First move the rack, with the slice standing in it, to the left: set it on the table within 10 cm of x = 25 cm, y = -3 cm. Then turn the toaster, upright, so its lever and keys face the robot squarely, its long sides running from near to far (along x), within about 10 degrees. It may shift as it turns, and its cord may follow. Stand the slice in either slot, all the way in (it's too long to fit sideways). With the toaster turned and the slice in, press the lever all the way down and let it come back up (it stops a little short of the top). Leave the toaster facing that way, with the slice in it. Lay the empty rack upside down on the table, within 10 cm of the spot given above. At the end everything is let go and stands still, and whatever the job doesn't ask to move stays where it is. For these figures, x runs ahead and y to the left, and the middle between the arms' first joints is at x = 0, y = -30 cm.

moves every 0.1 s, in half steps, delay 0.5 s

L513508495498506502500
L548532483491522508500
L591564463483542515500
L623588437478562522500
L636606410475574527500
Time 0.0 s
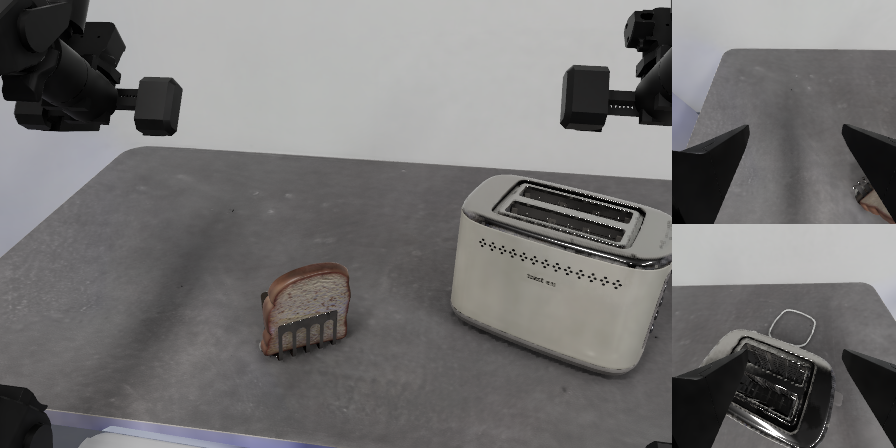C530 R584565410515564576598501481087 L437574432514565575599497484087

L629608387477580529500
L609602374479578530500
L583588377483572528500
L554568398488558521500
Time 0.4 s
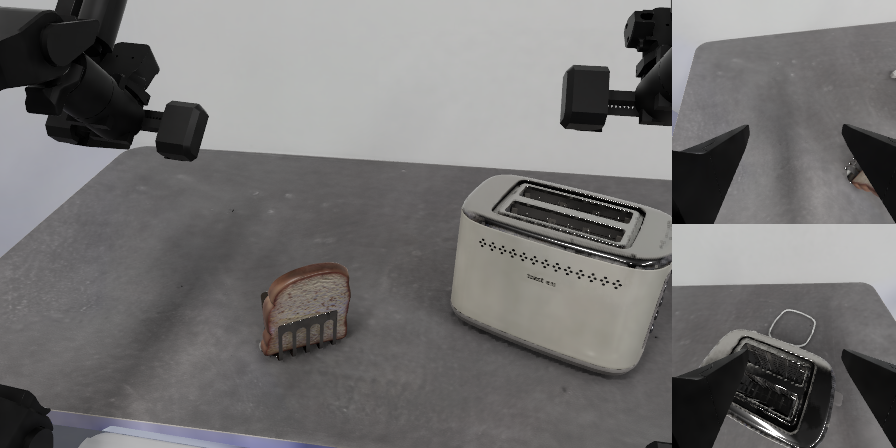C530 R584565410515564576598501481086 L449582427523572565594502465087

L529542436492536514500
L509516474497514505500
L501502496
hold
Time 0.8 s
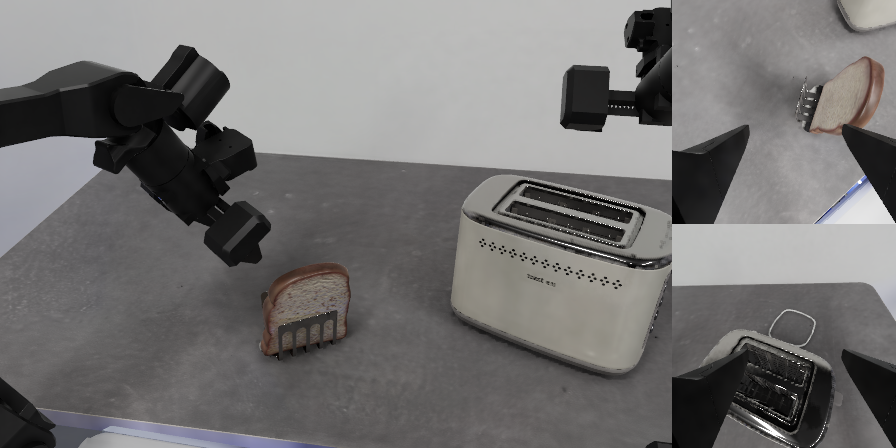C530 R584565410515564576598501481086 L471601406535585539565508425087

hold
hold
L505510503500500500495
L509520506502500500495
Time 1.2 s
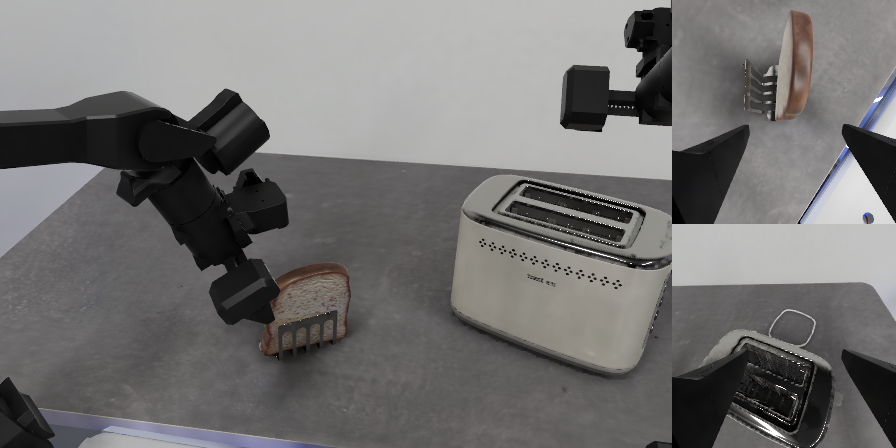C530 R584565410515564576598501481086 L478610392535591523541508409087

L512526508502502500492
L510528510500502500492
L510526510500502500495
L512526508500500500495
L511528506502500498492
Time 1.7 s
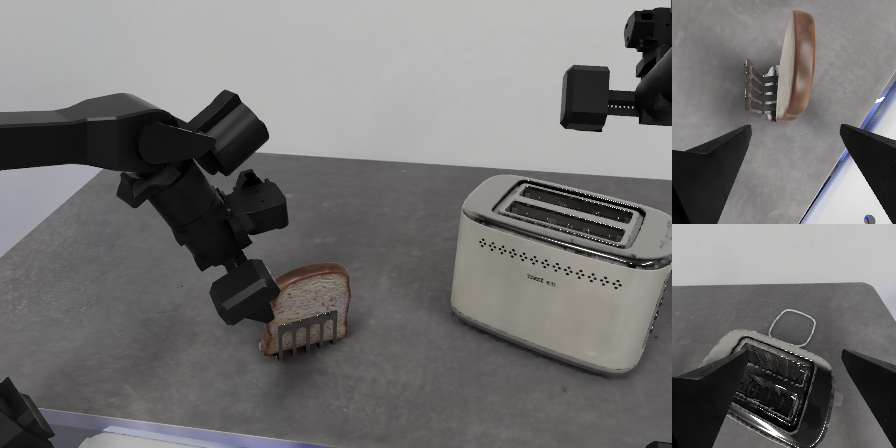C530 R584565410515564576598501481086 L478611392536590524541508409081

L512528508502500498495
L510528510500500500493
L510524510500500500492
L508522509
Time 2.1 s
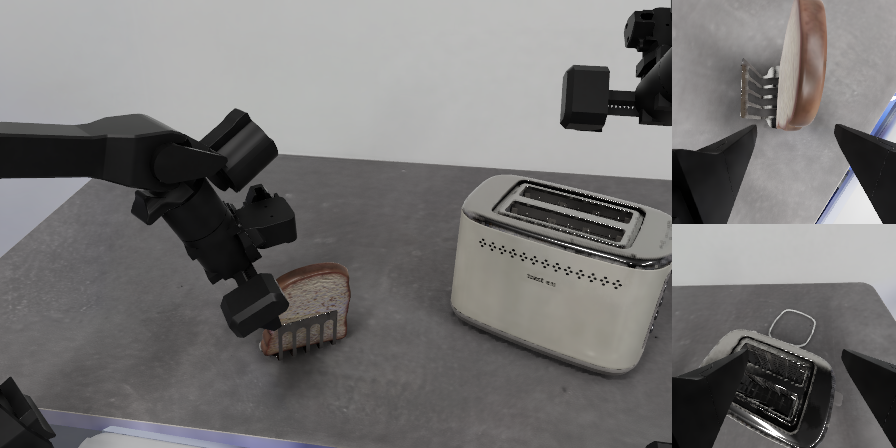C530 R584565410515564576598501481086 L480616394536590524540508409070

L507520507500500500495
L505518507500500500492
L503512506
L502506502
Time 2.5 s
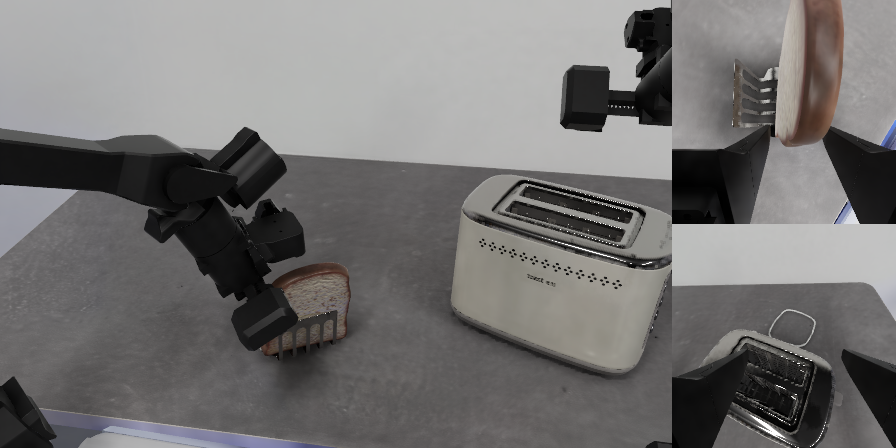C530 R584565410515564576598501481086 L482621395537590524540508409047

L500502500500500500492
L500502500500502500492
L500500500500500500492
L500502500498500502492
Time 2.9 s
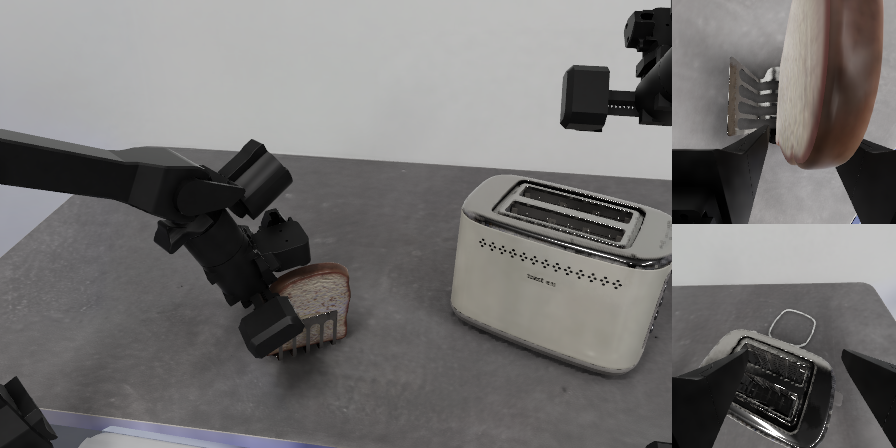C530 R584565410515564576598501481086 L484625397537590525540508409051

L500500500500500500495
L500500500500500500492
L500500500500500500492
L500498502500500500492
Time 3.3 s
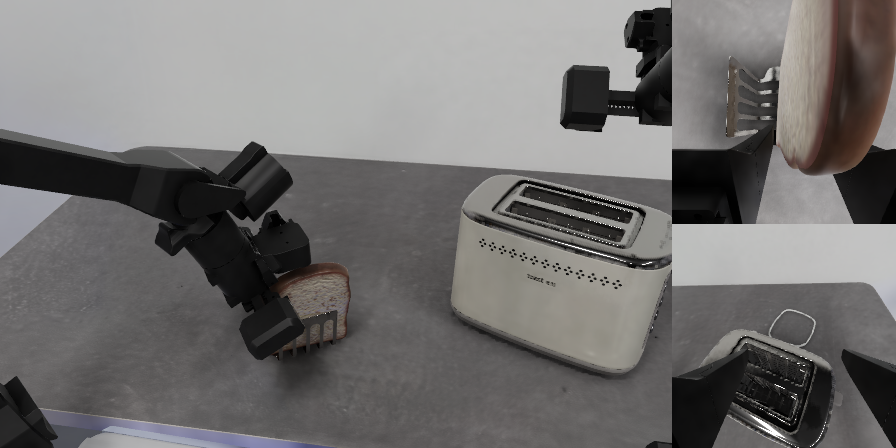C530 R584565410515564576598501481086 L484626397537590525540508409041

L500500500500500500492
L500500500500500500492
L500502498500500500495
L500500500500500500494
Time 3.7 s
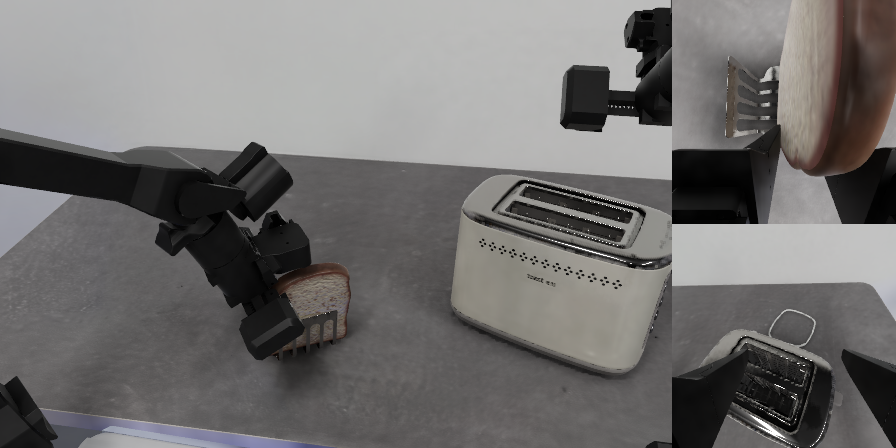C530 R584565410515564576598501481086 L484626397537590524540508409028

L500500500500500500495
L500500500500500500495
L500500500500500500495
L500500500500500500495
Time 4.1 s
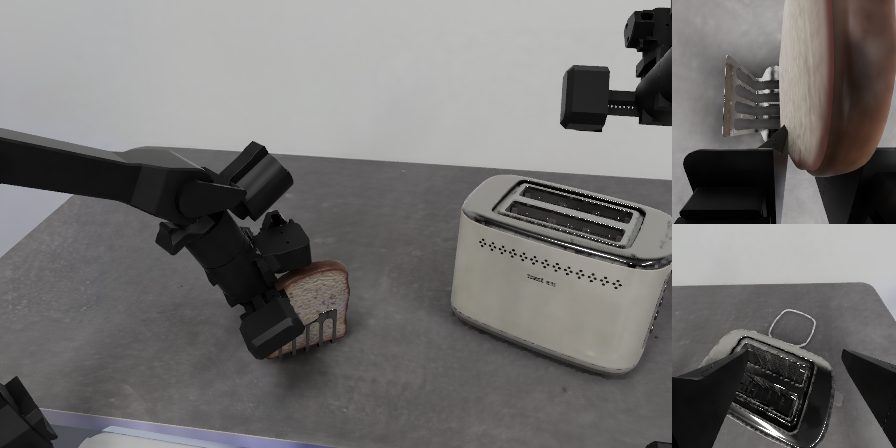C530 R584565410515564576598501481086 L484626397537590524540508409013

L500488500500500500506
L500476500
L500468500
L500468500
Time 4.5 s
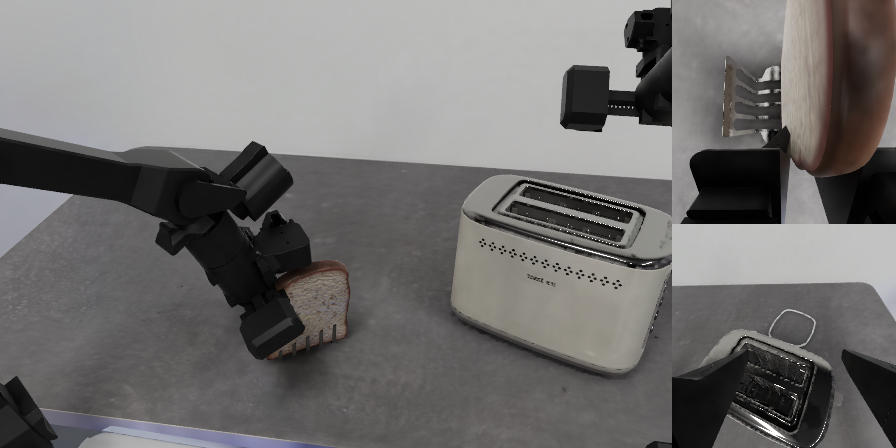C530 R584565410515564576598501481086 L484626397537590524540508409009

L500468500
L502478500
L502490498
hold
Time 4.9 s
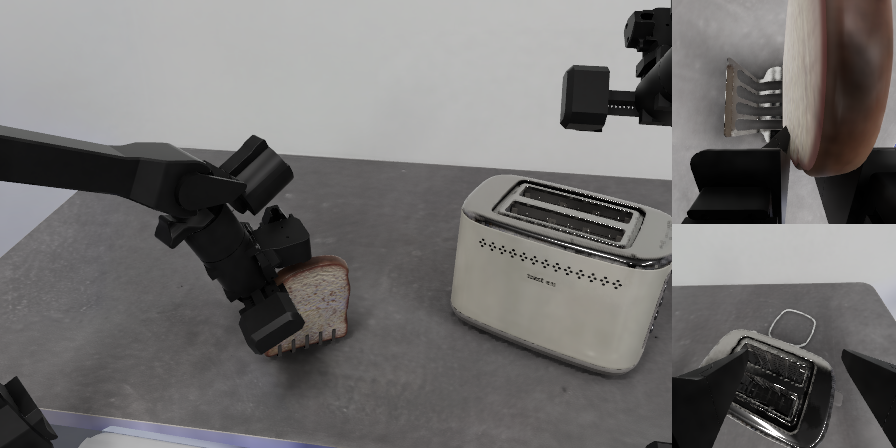C530 R584565410515564576598501481086 L484624397536590524540508409009

hold
hold
hold
hold
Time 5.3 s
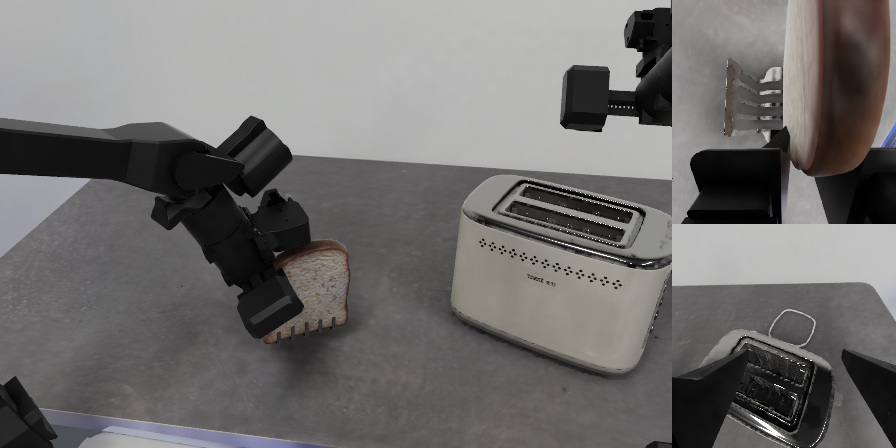C530 R584565410515564576598501481086 L484619397537590524540508409009

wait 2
L498500502
L493502505501504504500
L485502509501508506500
L476504513499510508500
L468504516498514509500
L461504519498516511500
L457506520498520511500
L451504521498522511500
L446504518498524511500
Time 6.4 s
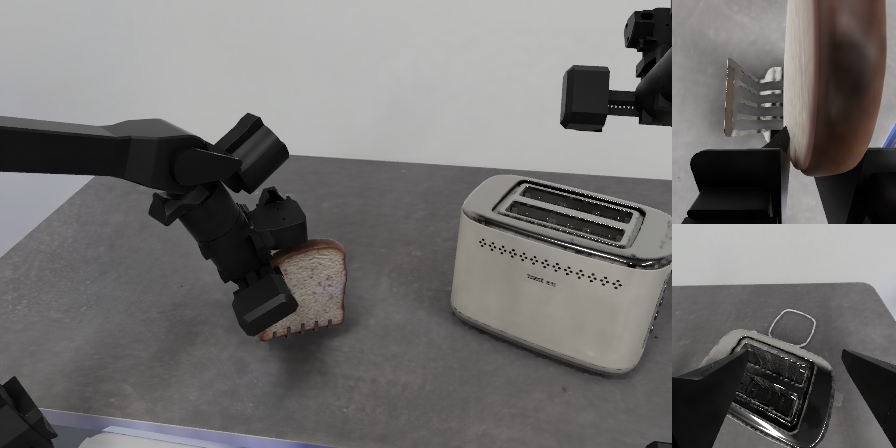C530 R584565410515564576598501481086 L482618398535591523537510408009

L444502518498524509500
L444502514495524507500
L443500513494526503500
L443498511496526501500
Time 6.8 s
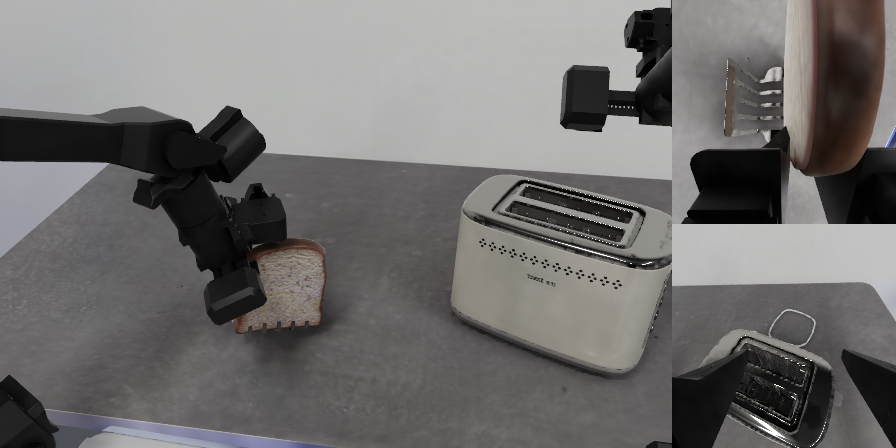C530 R584565410515564576598501481086 L474619402532593518525510404009

L445496508498526498500
L446494506498526498500
L450494503497524496500
L451494501499522494500
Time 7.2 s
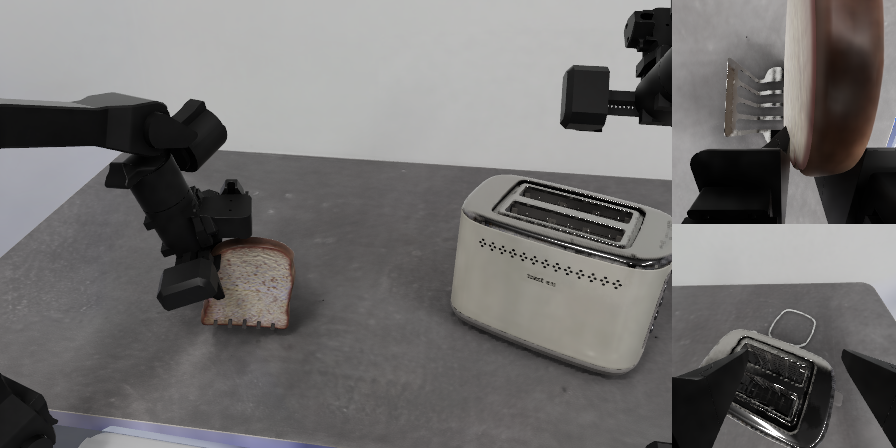C530 R584565410515564576598501481086 L464619405530595512511509401009

L455494500499520494500
L461492499501518492500
L467492498501516492500
L471492499501514492500
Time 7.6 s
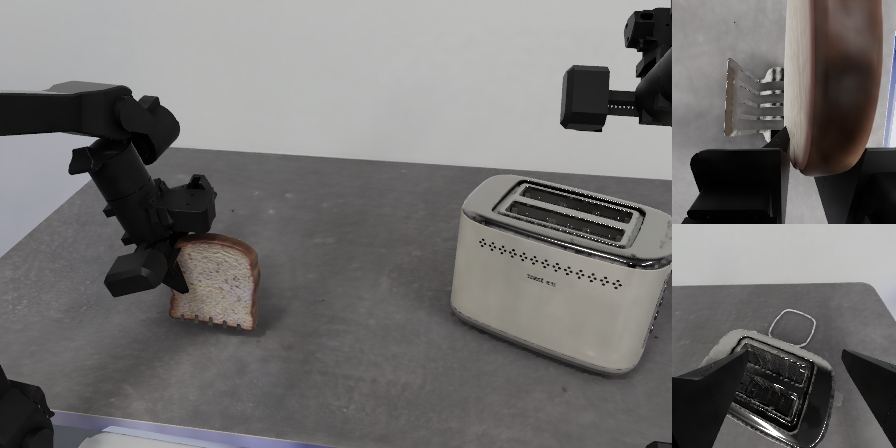C530 R584565410515564576598501481086 L451618407532595503490506401009

L477494498501510494500
L484496499503508495500
L490498500
hold
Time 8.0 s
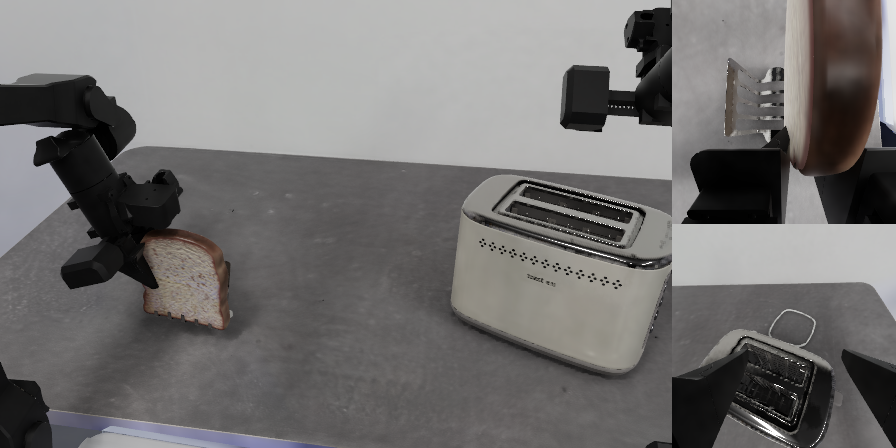C530 R584565410515564576598501481086 L443616407537593498478507403009

hold
hold
hold
hold
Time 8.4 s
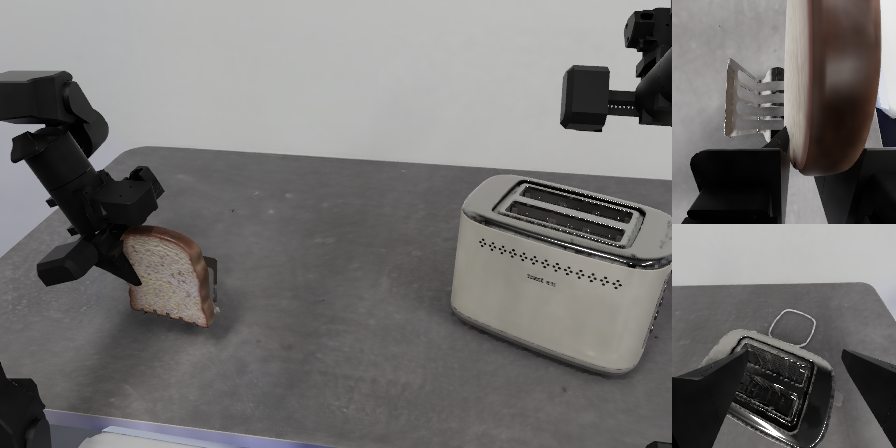C530 R584565410515564576598501481086 L439615407541591497472509404009

L502512500
L502524500
L500530500
L498530502
L498530502
L500530500
